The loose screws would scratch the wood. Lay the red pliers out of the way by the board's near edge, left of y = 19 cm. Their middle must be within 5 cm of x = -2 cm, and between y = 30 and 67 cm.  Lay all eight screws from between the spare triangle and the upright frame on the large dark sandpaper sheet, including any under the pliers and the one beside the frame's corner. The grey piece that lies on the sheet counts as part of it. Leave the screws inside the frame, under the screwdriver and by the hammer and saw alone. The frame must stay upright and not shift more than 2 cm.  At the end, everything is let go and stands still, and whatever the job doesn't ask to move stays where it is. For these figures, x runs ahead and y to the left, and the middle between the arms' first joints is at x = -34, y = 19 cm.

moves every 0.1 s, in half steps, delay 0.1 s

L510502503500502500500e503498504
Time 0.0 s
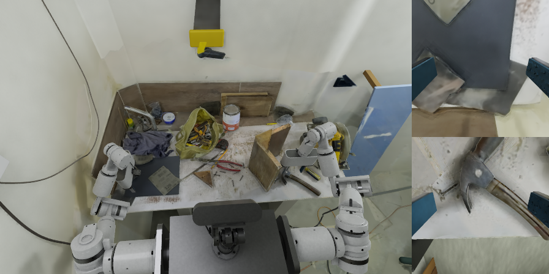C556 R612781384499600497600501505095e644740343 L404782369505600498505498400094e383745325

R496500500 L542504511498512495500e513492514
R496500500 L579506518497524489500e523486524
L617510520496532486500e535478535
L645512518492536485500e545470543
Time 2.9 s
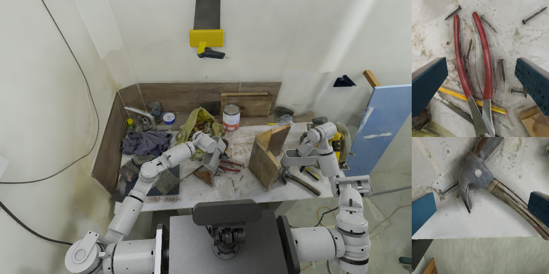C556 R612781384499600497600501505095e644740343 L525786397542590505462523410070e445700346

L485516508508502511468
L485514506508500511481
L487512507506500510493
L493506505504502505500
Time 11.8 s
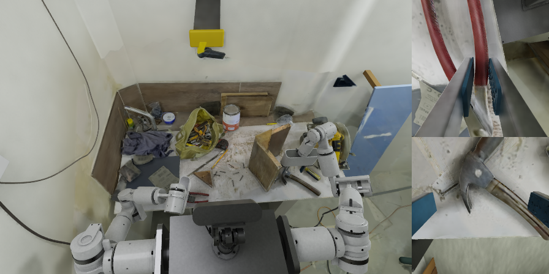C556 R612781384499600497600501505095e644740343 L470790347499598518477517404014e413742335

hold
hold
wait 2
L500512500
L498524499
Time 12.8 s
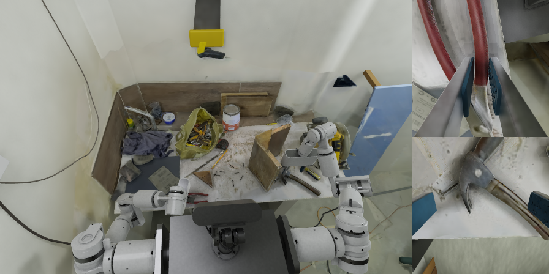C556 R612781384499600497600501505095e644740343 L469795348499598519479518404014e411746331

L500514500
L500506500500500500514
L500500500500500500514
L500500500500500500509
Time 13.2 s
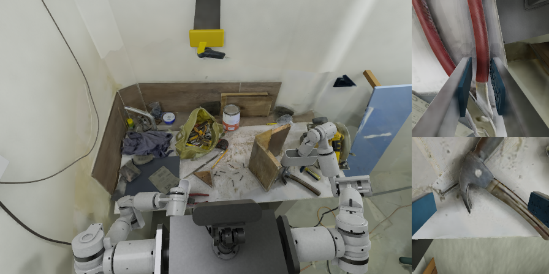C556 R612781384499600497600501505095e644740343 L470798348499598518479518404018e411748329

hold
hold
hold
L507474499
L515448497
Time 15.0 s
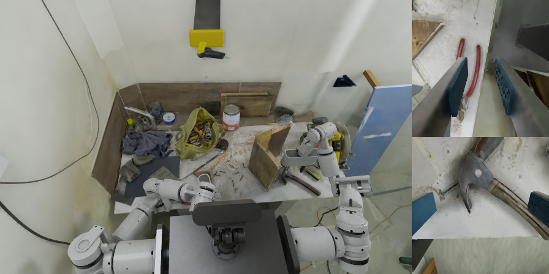C556 R612781384499600497600501505095e644740343 L500772342499598518522518404027e444724340

L529520518506478489500e501502498
L542528527508468486500e504502497
L550534538511460483500e506502497
L555538550514456478500e506502497
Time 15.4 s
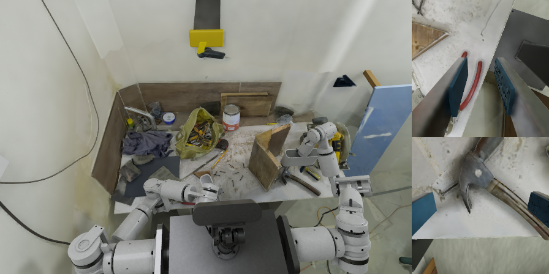C556 R612781384499600497600501505095e644740343 L507777347503597524543520412027e444725339

L560540558516456475500e505504496
L561538563517456473500e507504495
L559536566518460471500e507504495
L557532567519464469500e507504495
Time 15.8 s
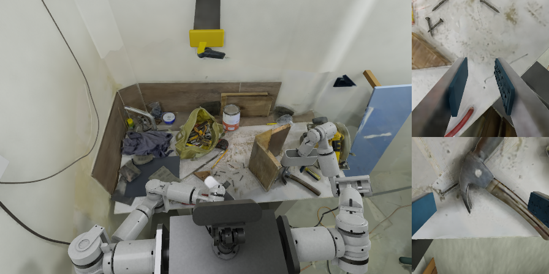C556 R612781384499600497600501505095e644740343 L519785358510593536571518432027e445725338

L552526563516468470500e507504495
L547522555514476474500e507504495
L540518547513482475500e505504496
L532514538510486478500e504504497
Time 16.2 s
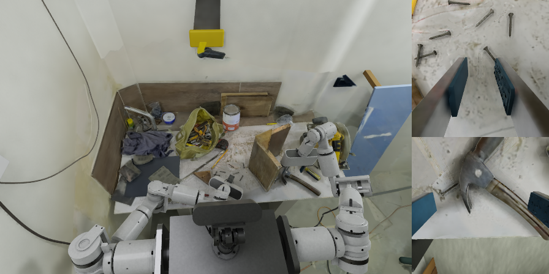C556 R612781384499600497600501505095e644740343 L532791373521583552589506455027e447726337

L524510527508490486500e505504496
L515504515504496493500e505502496
L505502503e500500500
hold
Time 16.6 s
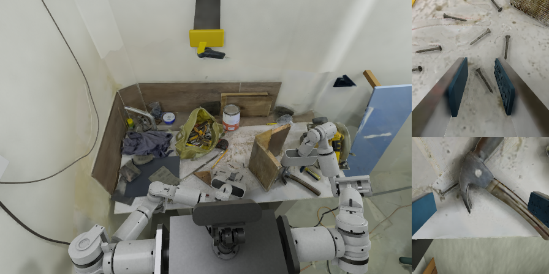C556 R612781384499600497600501505095e644740343 L536793378525578557592499461027e448727337

hold
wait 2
L502510496
L502522492
L500522491
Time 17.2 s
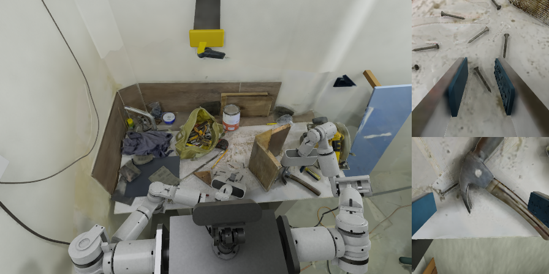C556 R612781384499600497600501505095e644740343 L536794377525578557592499461027e448727336

L499516497
L500514500
L500510500
L500506500
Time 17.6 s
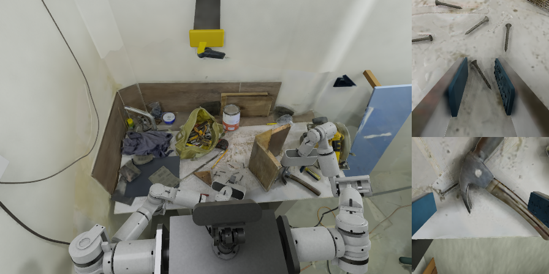C556 R612781384499600497600501505095e644740343 L537798376525578557592499460027e448729335

L500504500
L500504500
L500502500500500500473
L500500500500500500473
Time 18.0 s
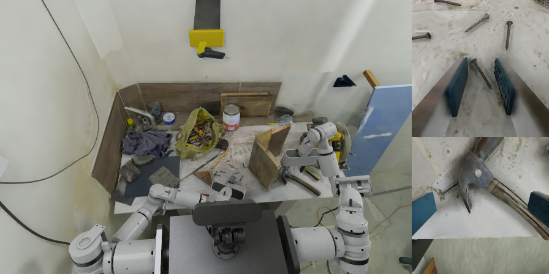C556 R612781384499600497600501505095e644740343 L536799376525578557592499460027e448729335

L500500500500500500484
hold
hold
hold
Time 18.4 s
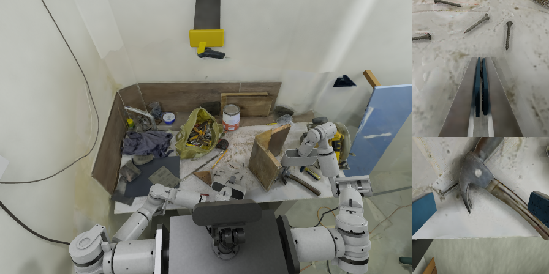C556 R612781384499600497600501505095e644740343 L537799377525578557592499460001e448729335

hold
L494474499
L485448499
L455440498490502510500
L427442497479504523500
L415440497475502525500
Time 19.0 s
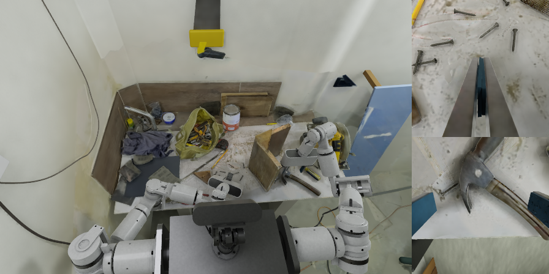C556 R612781384499600497600501505095e644740343 L529789376521583552591503459000e444723339

L410440494472504526500
L449466497485502515500
L490490501
hold
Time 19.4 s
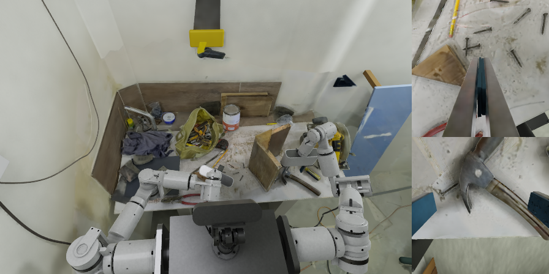C556 R612781384499600497600501505095e644740343 L515779376510591540590509457000e440714345

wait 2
L510506499502498496527
L521512500504496493527
L523514499506496494519
L523514499506496494505
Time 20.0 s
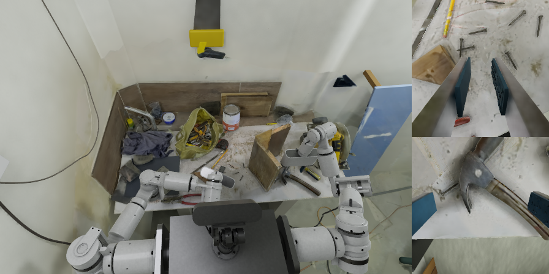C556 R612781384499600497600501505095e644740343 L517781375511590541591507459021e441715344

L522510498504498493500e507498499
L519512499503498495500e504496500
L517514502505498496500
L518514501505498496500
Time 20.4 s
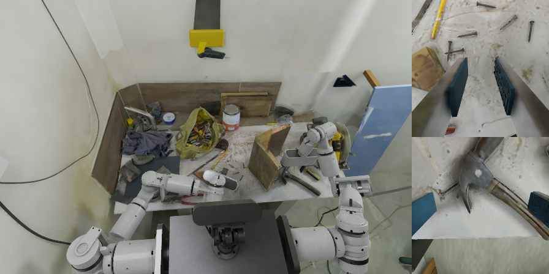C556 R612781384499600497600501505095e644740343 L523784375515588545592504461027e443716343

L514514499503498495500
L514512499502498496500
L512510500502498496500
L512508500
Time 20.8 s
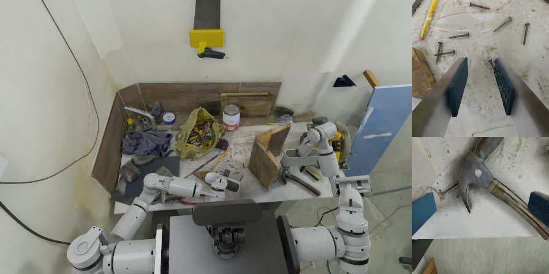C556 R612781384499600497600501505095e644740343 L525786375516587547593503463027e444718342

L509508500501498498500e507494499
L506508501504498497500
L506506501
L504508500
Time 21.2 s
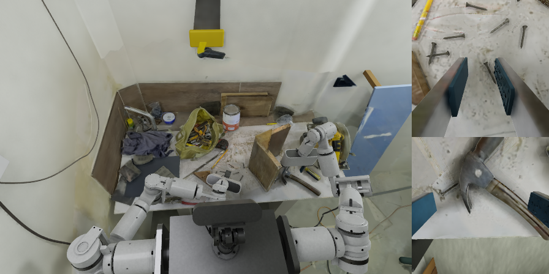C556 R612781384499600497600501505095e644740343 L527788375517586549593501464027e445718341

L504508500501498498500
L505506498
L505506498
L504506500
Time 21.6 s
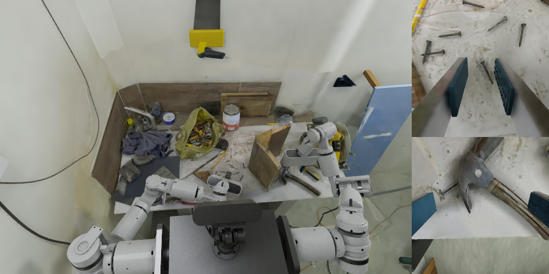C556 R612781384499600497600501505095e644740343 L529790375518585549594501465027e446719341

L504504500
L503504499501500498500
L502504501
L503504499
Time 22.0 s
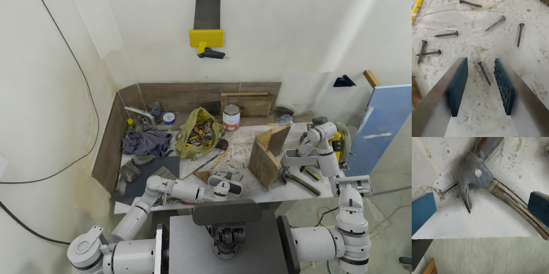C556 R612781384499600497600501505095e644740343 L529791375518585550594500465027e447720340

L503504499
L502504501501498498500
L502504501
L503504499
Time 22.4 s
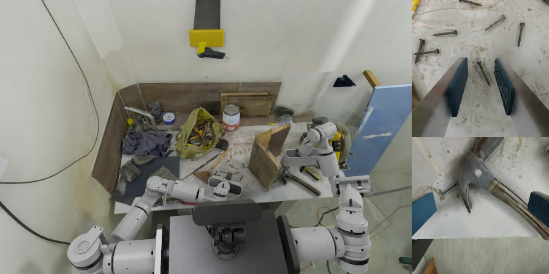C556 R612781384499600497600501505095e644740343 L530792375519585550594500466027e447721340

L504504500
L504504500
hold
L503502499501500498500
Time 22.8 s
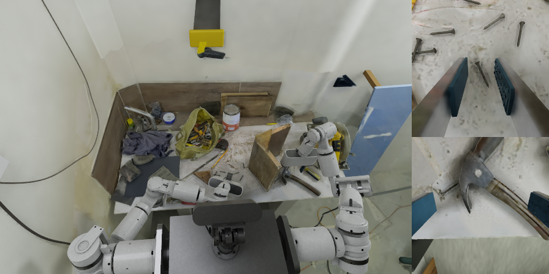C556 R612781384499600497600501505095e644740343 L530793375519584550594500466027e447721339

hold
hold
hold
hold
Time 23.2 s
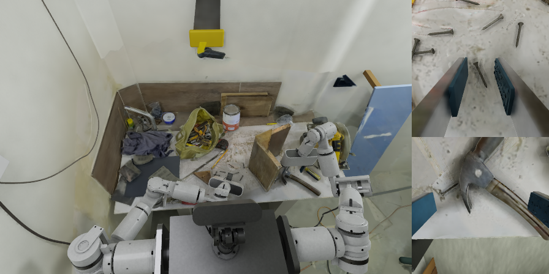C556 R612781384499600497600501505095e644740343 L531793375519584551594499466027e447721339

L499502502
L499504502
L500504500
L500506500
L500506500
L500504500
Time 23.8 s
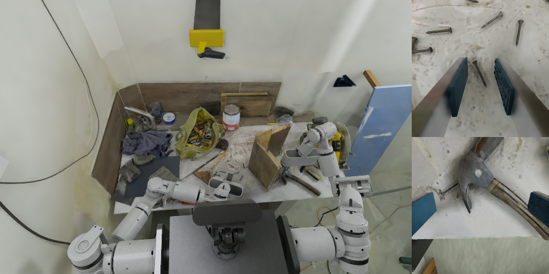C556 R612781384499600497600501505095e644740343 L531794375520584550594499465027e447722339

L500504500
L500506500
L500506500
L500504500
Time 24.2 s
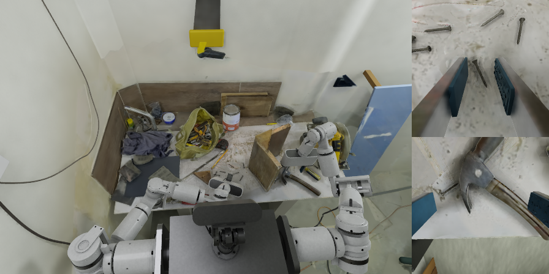C556 R612781384499600497600501505095e644740343 L531795375520584550594499465027e447722339

L500504500
L499506502
L499506502
L500504500
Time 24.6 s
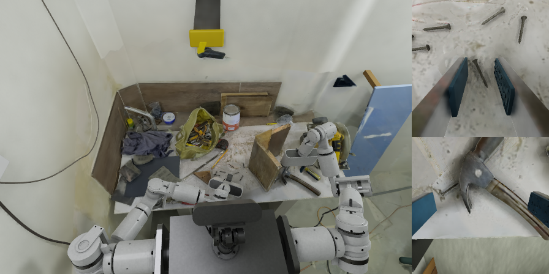C556 R612781384499600497600501505095e644740343 L531796375519584550594499465027e447723339

L500504500
hold
L500504500
L500504500
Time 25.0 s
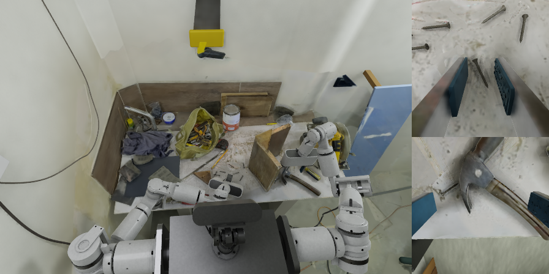C556 R612781384499600497600501505095e644740343 L531797375519584550594499465027e447723339

L500506500
L500506500
L500504500
L500504500
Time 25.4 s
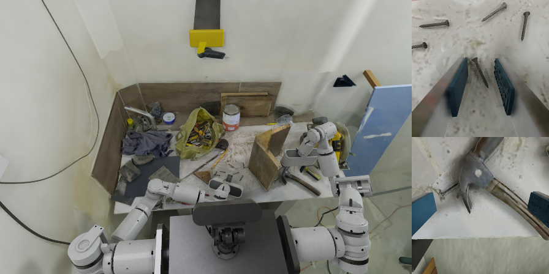C556 R612781384499600497600501505095e644740343 L531798375519584550594499465027e447724338

L500506500
L500504500
L500502500
L500504500
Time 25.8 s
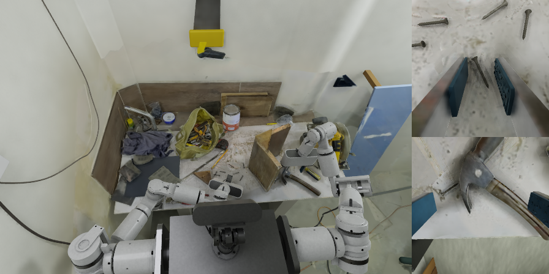C556 R612781384499600497600501505095e644740343 L531798375519584550594499465027e447724338

L500504500
L500504500
hold
L500502500
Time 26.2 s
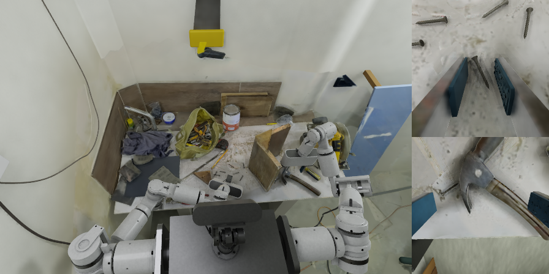C556 R612781384499600497600501505095e644740343 L531799375519584550594499465027e447725338

L500504500
hold
hold
hold
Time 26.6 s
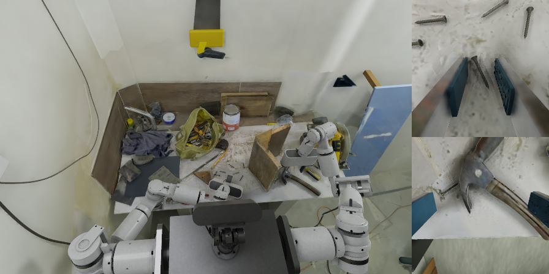C556 R612781384499600497600501505095e644740343 L531800375520584551594499465027e447725338

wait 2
L500500500
L500498500
L500498500500500500473
L500500500500500500473
L500500500500500500484
hold
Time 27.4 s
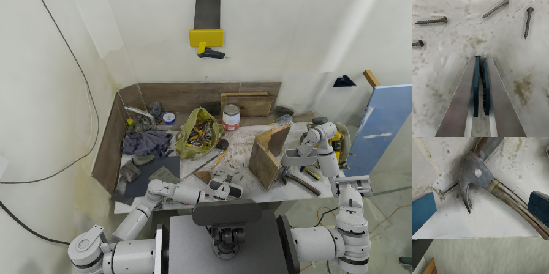C556 R612781384499600497600501505095e644740343 L531799375520584551594499465003e447725338

hold
hold
L491474500
L484448500
L455440498490508510498
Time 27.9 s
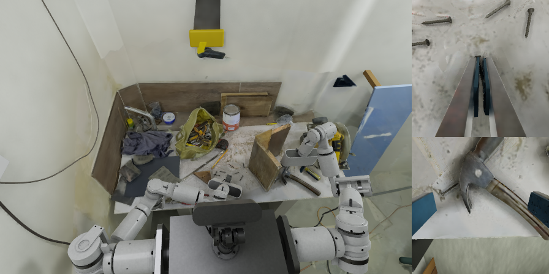C556 R612781384499600497600501505095e644740343 L529796375519584550594499466003e445723339

L429442496479516518498
L414438499476516519498
L408438498475516521498
L408438498475516521498
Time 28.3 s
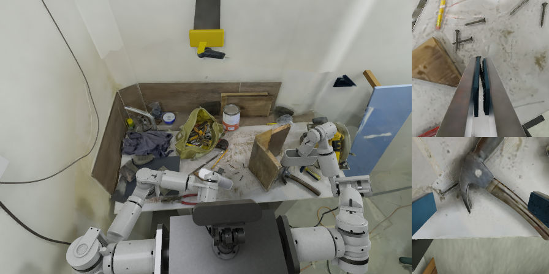C556 R612781384499600497600501505095e644740343 L516785374514592538590504456003e437714346

L408436498475516521498
L448464499487508511498
L491492500
Le499490502
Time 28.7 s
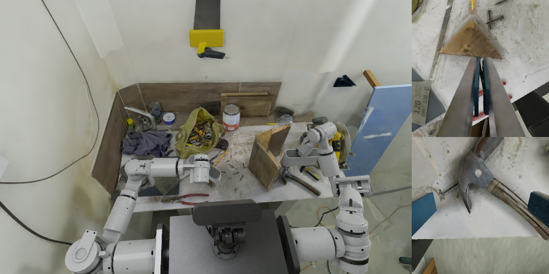C556 R612781384499600497600501505095e644740343 L499773374505597522584508446003e429703350

Le499488502
hold
hold
hold
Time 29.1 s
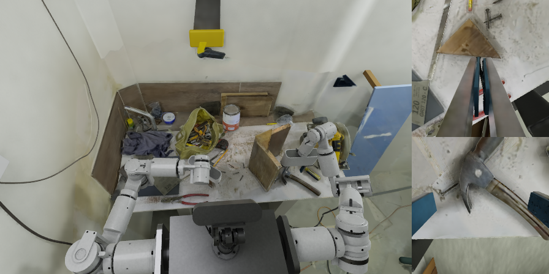C556 R612781384499600497600501505095e644740343 L500773373505597522584508446003e428702350

L482506504498502504498e489496503
L436522513494508511498e460498506
L380540519489512519498e427502508
L337552516483514523498e404502505
L314556503476516523498e387502498
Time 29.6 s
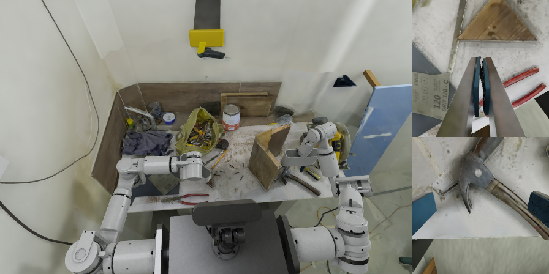C556 R612781384499600497600501505095e644740343 L481780376496599516578513439003e418702351

L311554488472514521498e388502489
L330544474474512515498e398502483
L366532466478510511498e418500483
L419520477485504506498e452500488
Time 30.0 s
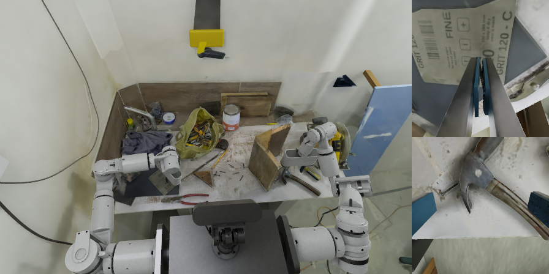C556 R612781384499600497600501505095e644740343 L443790373483599498568511428003e397702349

L471508491e482500495
L494500499
hold
hold
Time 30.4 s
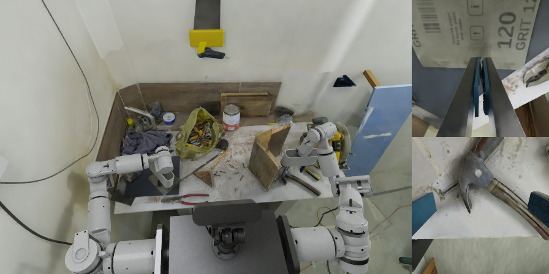C556 R612781384499600497600501505095e644740343 L436792370481598494567509426003e391703347

hold
L500508500
L500516500
L500516500
L501512498
L501506498500500500514
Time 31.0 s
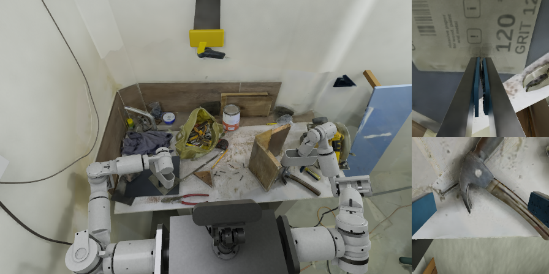C556 R612781384499600497600501505095e644740343 L436794370481598494567508426003e391704347

L500502500502500501512
L499500502500500500506
hold
hold
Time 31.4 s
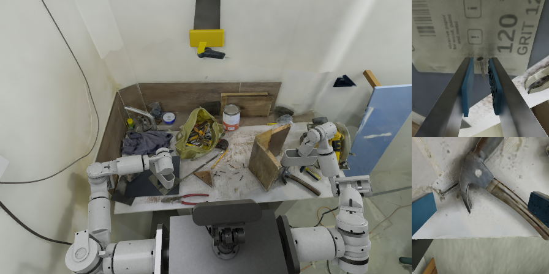C556 R612781384499600497600501505095e644740343 L436795370481598494567509426015e392704347

hold
L508474502500500500508
L516448504500500500508
L545440513498516499507
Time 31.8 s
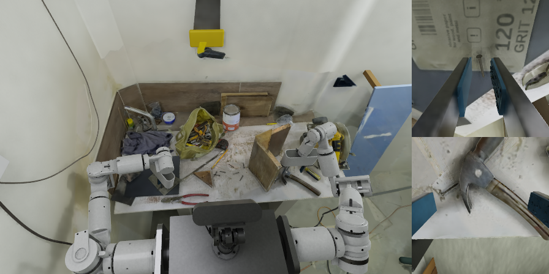C556 R612781384499600497600501505095e644740343 L437792370481598494567508426020e393702348

L568440517494532499500
L584438518492536498500
L588438523495536497500
L551466512496520498500
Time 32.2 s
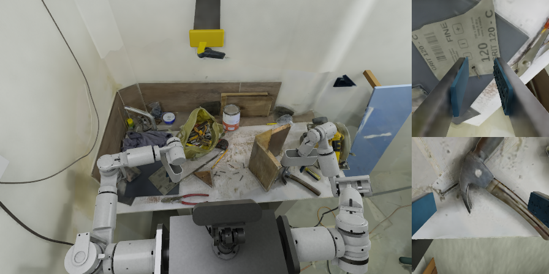C556 R612781384499600497600501505095e644740343 L452779374481598494548504413025e405695351

L512492502
hold
hold
hold
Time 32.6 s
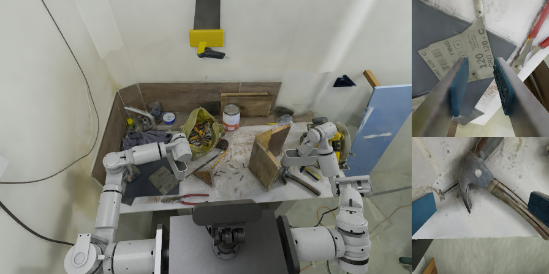C556 R612781384499600497600501505095e644740343 L456775375481598494544503410025e412692352

L511504501499502497500e504502500
L543518505497506489500e518508501
L582534508495512479500e537516499
L613546514495516472500e551524498
L637550520498520467500e564530496
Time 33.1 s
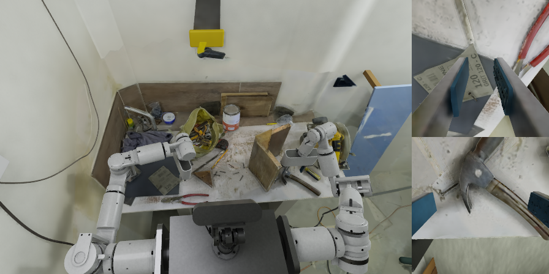C556 R612781384499600497600501505095e644740343 L469780377492599492537496407025e417695352

L651548528502520462500e568532492
L654544531508520461500e571534486
L648534537513520464500e569532483
L631524539515516467500e567528482
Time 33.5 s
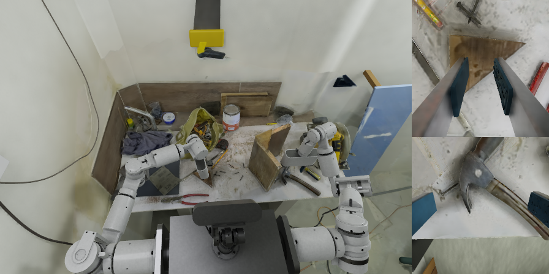C556 R612781384499600497600501505095e644740343 L501790384519598495519492402025e431701350

L609514534515512472500e553522481
L580508530513510480500e544518483
L545504518508504489500e529510488
L516500504e512504495
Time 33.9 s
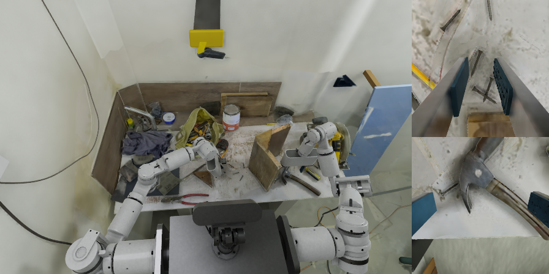C556 R612781384499600497600501505095e644740343 L522793391536593503509500400025e441706346

L502500501
hold
hold
hold
